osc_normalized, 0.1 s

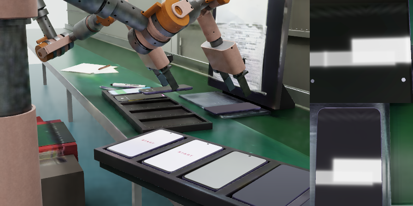R 668 -93 78, 50 0 -87, 0 -100 0, 78. L 510 65 76, 51 -7 -86, -3 -100 6, 75. Camera -8 -1112 330, 36 90 -24, 93 -37 0

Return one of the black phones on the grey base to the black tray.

[0.000, 0.000, 0.000, 0.000, 0.000, 0.000, -1.00, -0.090, -0.018, -0.013, 0.000, 0.000, 0.000, -0.48]
